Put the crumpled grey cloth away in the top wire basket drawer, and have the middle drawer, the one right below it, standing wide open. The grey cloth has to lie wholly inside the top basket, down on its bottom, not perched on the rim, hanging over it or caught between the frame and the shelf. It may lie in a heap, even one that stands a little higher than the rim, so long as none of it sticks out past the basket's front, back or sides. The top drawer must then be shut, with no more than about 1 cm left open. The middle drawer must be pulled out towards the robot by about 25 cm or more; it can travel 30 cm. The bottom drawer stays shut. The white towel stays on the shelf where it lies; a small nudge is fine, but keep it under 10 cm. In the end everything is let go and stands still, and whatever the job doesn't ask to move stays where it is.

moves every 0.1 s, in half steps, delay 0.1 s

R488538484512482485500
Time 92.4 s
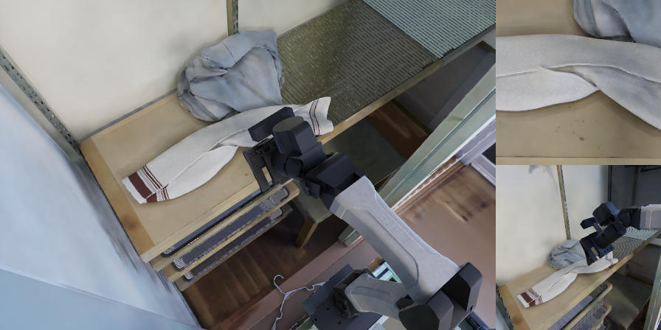C562 R512680341458569559581499559074

R474576467524466471500
R466612450534452457496
R471628450539448449500
R474620467546450450495
R473606477553450453500
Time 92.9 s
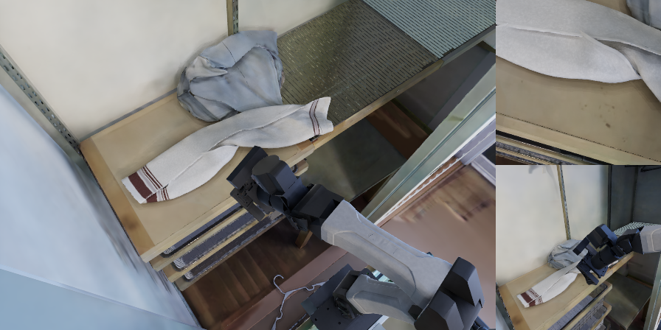C562 R506698331455570556559477577068

R469600484554448454500
R465604489554448454500
R464620495555450452500
R464630495555452452500
R462632500556452453500
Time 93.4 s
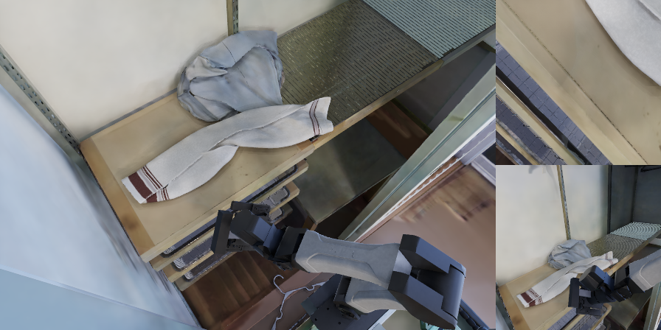C562 R500723323455569557515443581069

R458626508558450457500
R451618512558450461495
R446612512558448464495
R454558513545464481500
R460504516532478499500
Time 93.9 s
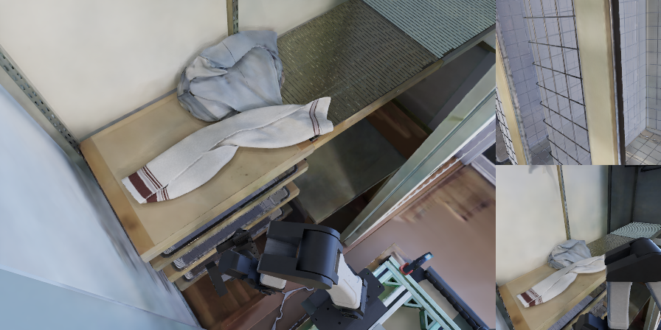C562 R496756320461570559463429560063

R462462519522492512500
R475468516515496512500
R493484507509498504500
R503492505
R508498502
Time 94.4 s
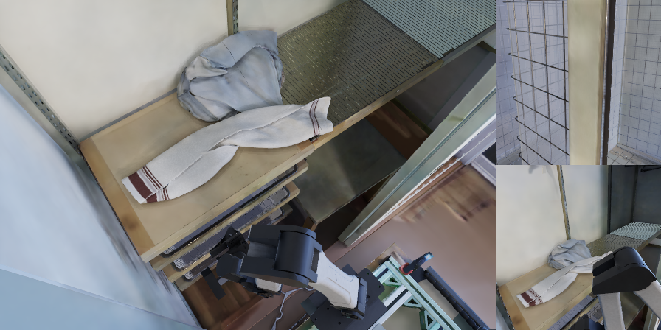C562 R490754322453562563463421549063

R511502498
R511504498
R508506497
R503504498
R503504498
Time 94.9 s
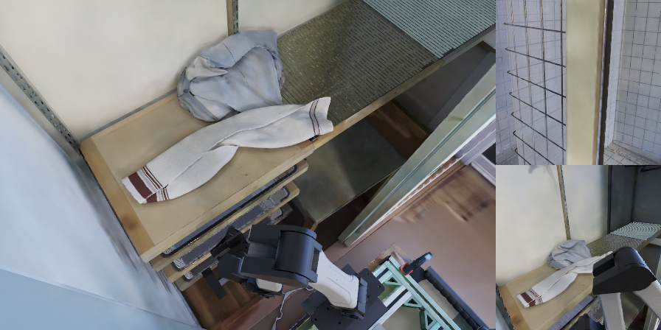C562 R491754323454561564462421548063

R503504498
R503504498
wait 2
R486510516499504498500
R472520534499508498500
R457538553499506498500
R459556566
R473564562497502495500
R474558552
R468544539
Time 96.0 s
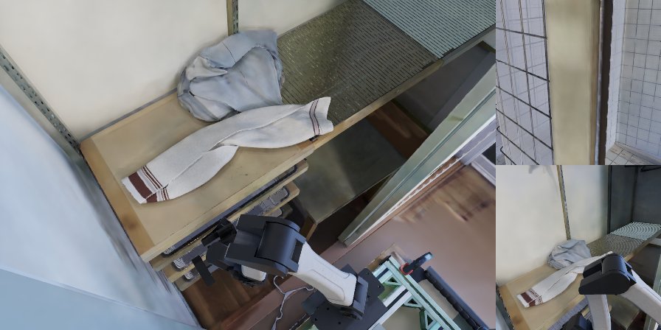C562 R484762332458562567463421550063

R463534535498494504500
R470528531498496504500
R478526528
R487520520
R490518514
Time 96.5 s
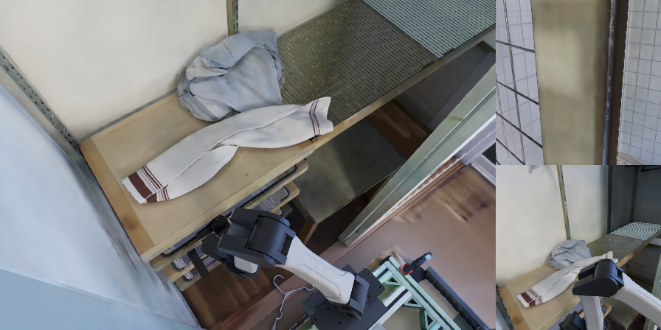C562 R479767338457561566464421549063

R494514509498496501474
R495514508498496501474
R497512507498498501486
R495506510
R496506509
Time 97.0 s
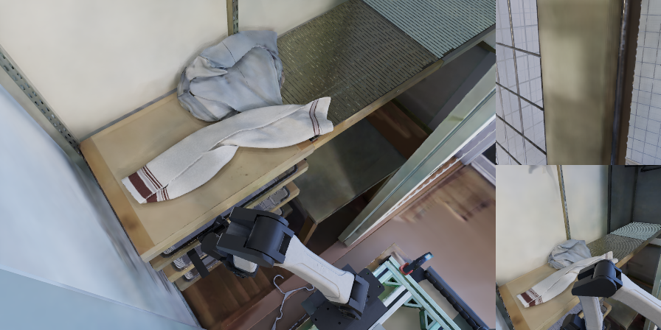C562 R479768338457562565462422550037

R496508509
R496506509
R499506503493500497500
R501506494487500491500
R508508483480500487500
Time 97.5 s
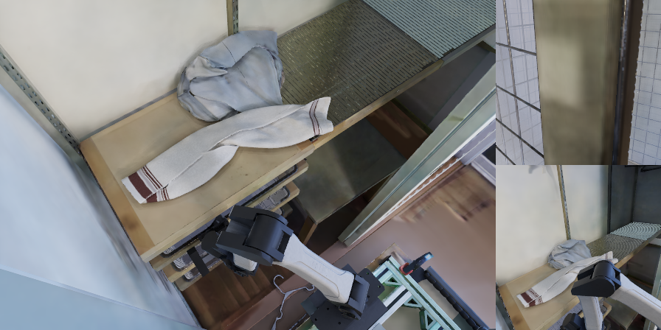C562 R478769340457562565463422550037

R518510472472500482500
R532514454460500473500
R543522437451500467500
R564530410446500463500
R584540386445500461500
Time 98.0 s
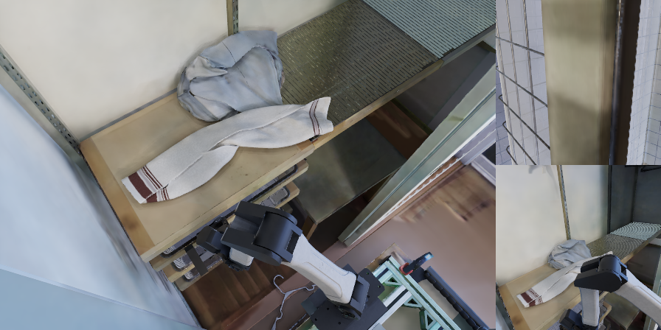C562 R479768337463575554456434561038

R613544353446502459500
R635550323445500454500
R654548295444498452500
R664546277442498453500
R669544269439500456500
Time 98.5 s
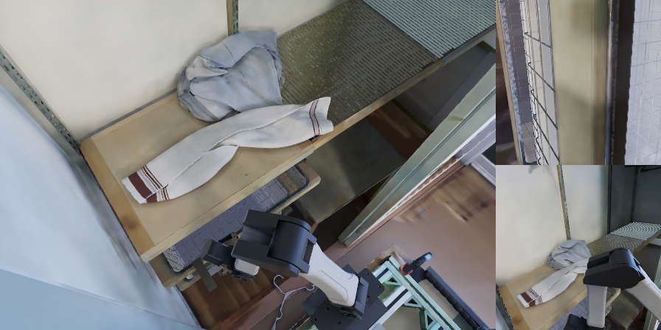C562 R493768317474587542449450570039

R666542268436502458500
R657538284438504461500
R650532302441504462500
R633524339447506465500
R617516370455508469500
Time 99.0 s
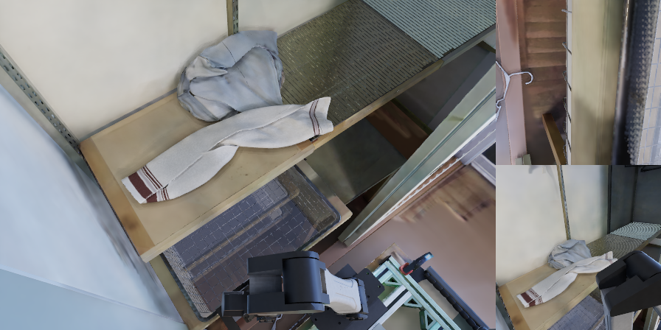C562 R512772284485596522441473576039

R593508411467510474500
R574502442476510477500
R559498463484508482500
R551496475488506484500
R547496480490504485506
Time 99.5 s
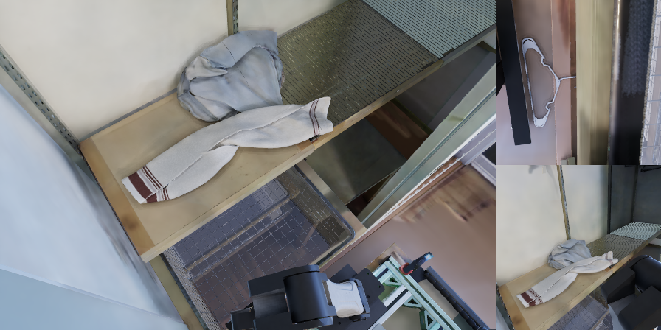C562 R518773275490599512442485580039

R544496480490502485506
R543494482493502485500
R542494488496502486500
R535494488495502489500
R526494493496502490500
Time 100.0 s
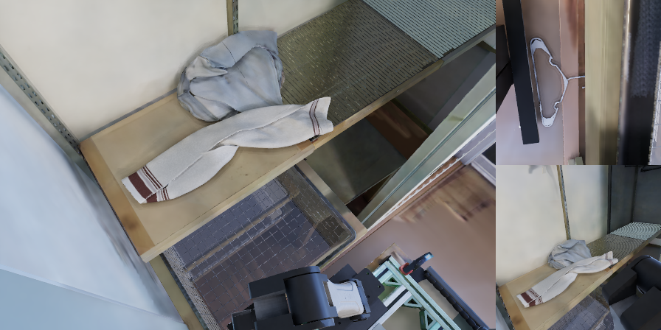C562 R520773272492599508442489581046

R524462497499502494506
R519428497500502493506
R517392497501500494507
R511376495
R502356537507510500506
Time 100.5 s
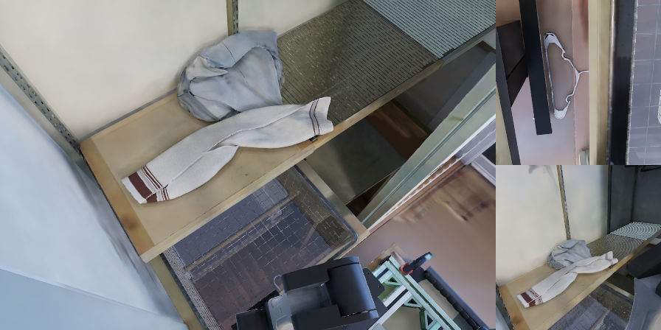C562 R524761270495600505443493582054

R492342581511522503505
R494348634520552513507
R509364664529574520500
R526380680534586521506
R528382683537592522500
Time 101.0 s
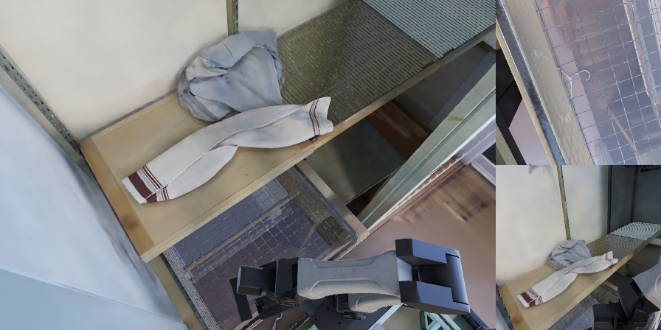C562 R524733286487599510476487596064

R515378686539594528506
R507374692542596533500
R507382699543598534506
R510392704542602533500
R512416719536588532500
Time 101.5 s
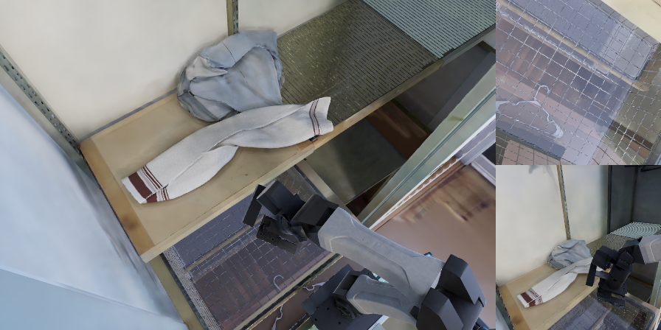C562 R530710321486592536551475583073

R511430736534576535500
R510450753536562539500
R505462764537554540500
R504474769537548540500
R503476772538546542500
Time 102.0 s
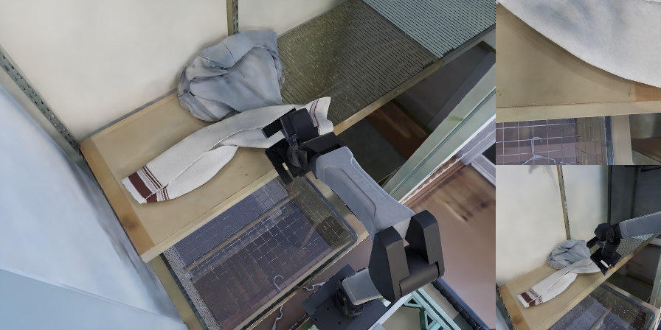C562 R534706362489587549586484548073

R508476773540546541500
R515474772539548539500
R513472697534534528500
R512474620528520515500
R511476555519510504500
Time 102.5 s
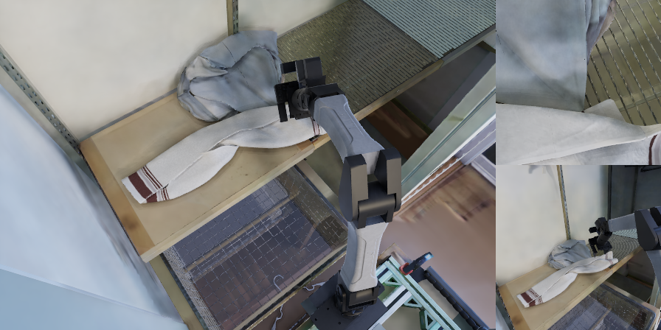C562 R535707400485578561597501523073

R509476544519506500500
R512476545519506497500
R512476545518506496500
R512478542518504496500
R511484536514504496500
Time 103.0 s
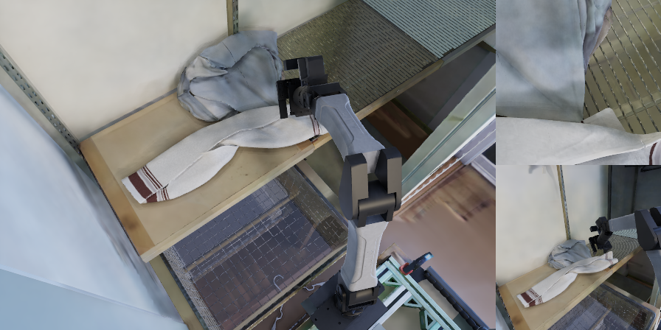C562 R535704402484575564597502522073

R509496525510502496500
R507506512
R507510503
R506508499
R505504497
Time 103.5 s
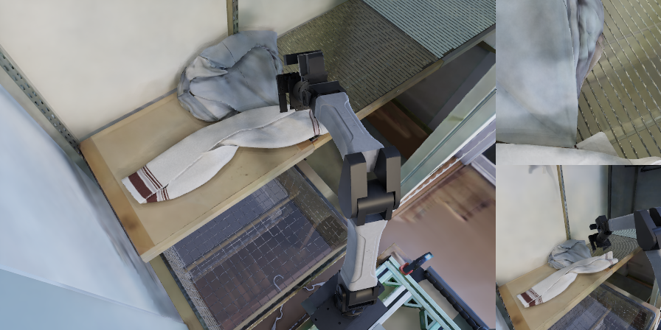C562 R535704406486572568598499521073

R504504495
R502504496
R502504496
R502502496
R502502496
R500502496
R500502496
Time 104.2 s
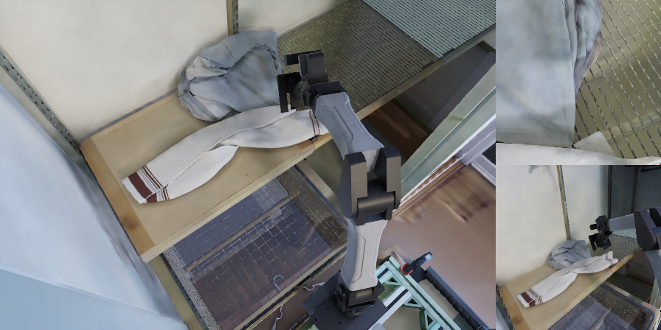C562 R536704406486572568598499521073

R500502496
R500502496
R500502496
R498504497
R500502496
R491522515496512512500
R484540534495524522500
R475556551494534532500
R471558563497540540500
R469546571502544544500
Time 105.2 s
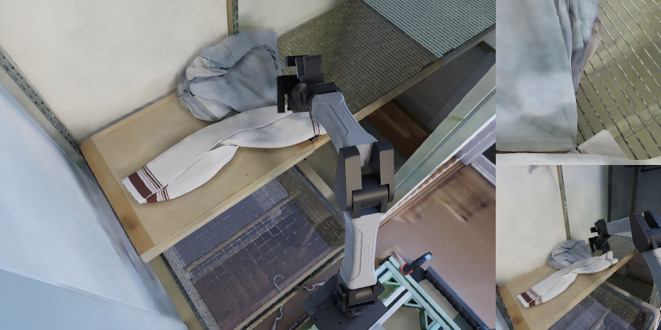C562 R533714409487576564599510509073

R469532578505546546500
R472522591510536534500
R470530592509522525500
R472540579505512516500
R476546560501506509500
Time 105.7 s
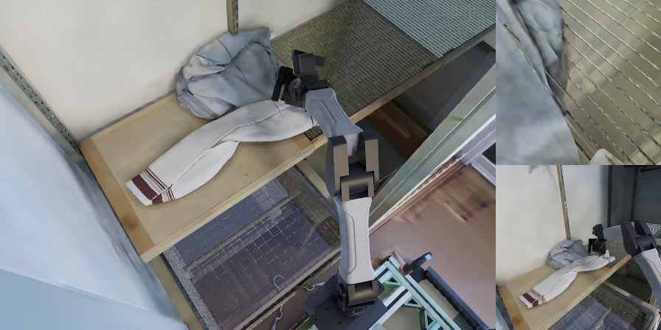C562 R530719425488571570596526491073

R479548539497504507500
R480548529494500506500
R477550519494498506500
R474552507492498505500
R472556494487496506463
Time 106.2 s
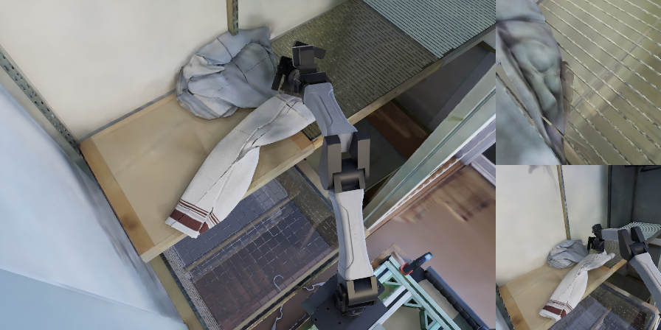C562 R531719433490567573596527489073

R473558491487496506463
R471556488487496506460
R463550483487494506461
R459548483487492506470
R465552482486492504480
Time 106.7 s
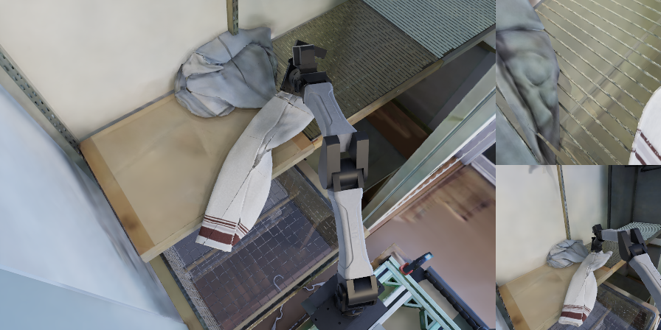C562 R532720435491567573595527487018

R468550482486494504486
R471544480488494503489
R478540481489496502490
R484538482489496502491
R487536482489498502491
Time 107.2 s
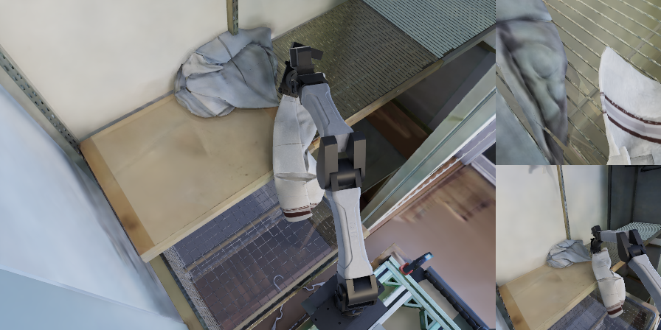C562 R530722435489568572595528489009

R489534483489498502491
R489532483489498502491
R489532483489496502491
R489532483491496501491
R489532483490496499491
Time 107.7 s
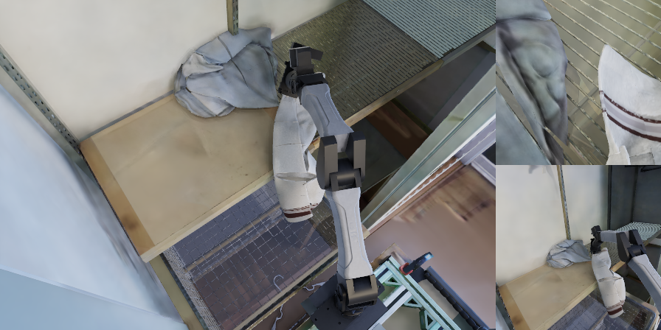C562 R529722434488568572595528488009

R489532483490496499491
R490532485490496499491
R490532485491496501491
R490520485491494496491
R490508485491490494491
R490480485498482485491
R490452485508474479491
R483400480521468473491
R479348473530464469491
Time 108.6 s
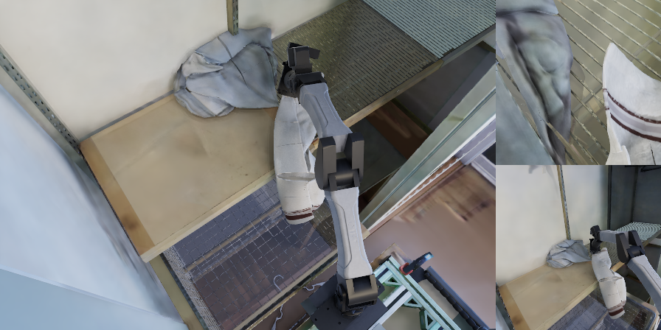C562 R528722433488569571597522496009

R474298474541460467491
R474252485554458469491
R479218497566464477491
R487202499570472484491
R499206498571484493491
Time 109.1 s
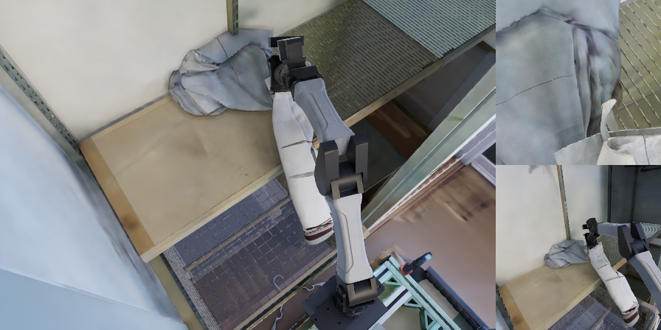C562 R520699425479563575597506522009

R505216497570492499491
R506218494569496504491
R504212491569498509491
R501200471570498510491
R504194446567500510491
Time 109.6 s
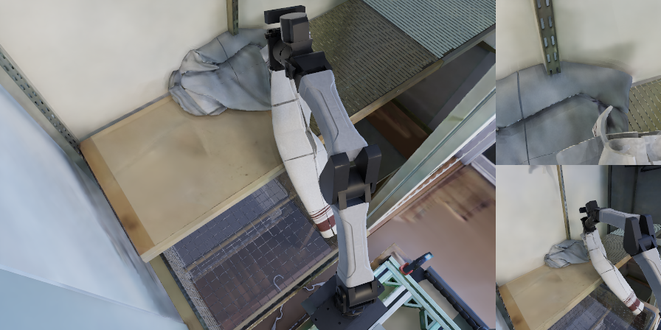C562 R516670425473545585596502529009

R506202411560500509491
R507210391557502512491
R514248361546504509491
R522282342538508507491
R530336325527510505491
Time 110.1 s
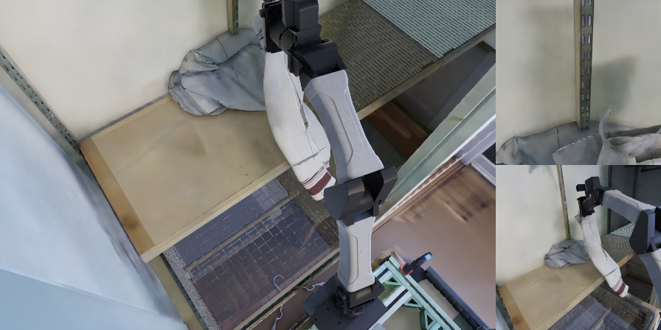C562 R511641410467530590594500534009

R533380319518512503491
R537412321513514501491
R538426327511514503491
R540432331510516505491
R544436329510518505491
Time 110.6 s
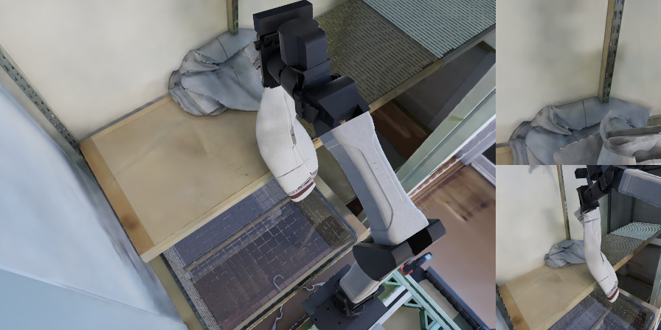C562 R508633375466534588593497537009

R546448329509518506491
R550462334509520506491
R551486345500524504491
R553506356495528503491
R552528368492530503491
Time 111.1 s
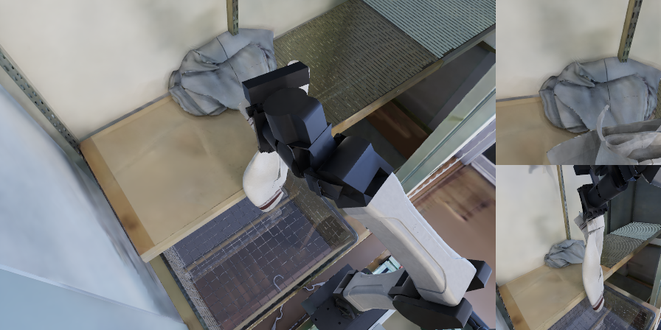C562 R505636337466543583591495540009

R556548375489532502491
R559546395490532504491
R558534412494532509491
R556512446500532514491
R551498468505530516491
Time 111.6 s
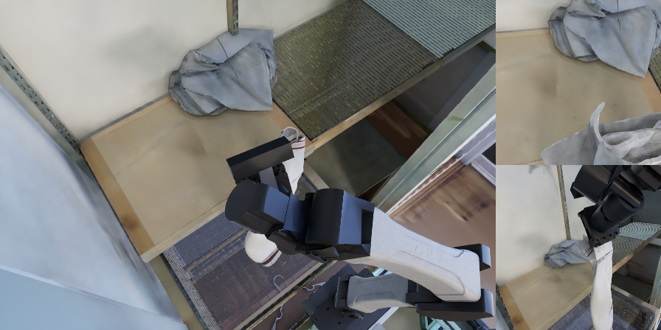C562 R506651313474557578592491538009

R542480495509526518491
R532470510512520519491
R525466517513516520491
R519464519514512519491
R516464518514510519491
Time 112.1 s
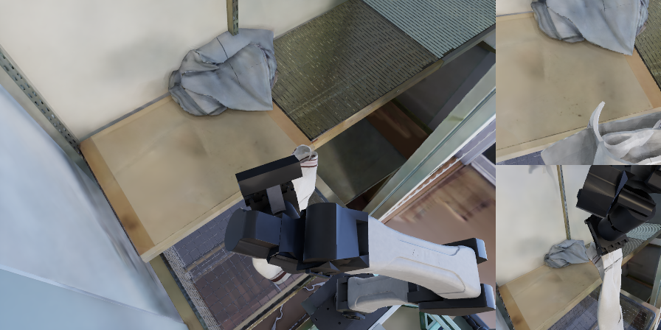C562 R510654308480559578595491531009

R516462518514510519491
R514464515512508519491
R509470511510506515491
R503480508505504511491
R495492503501502506491
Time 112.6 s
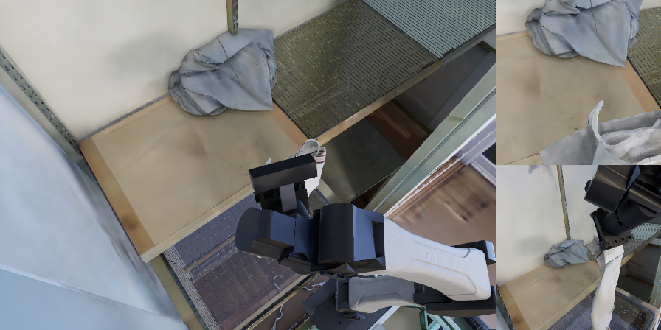C562 R513650310480553582596495527009

R492496503
R494498501
hold
hold
hold
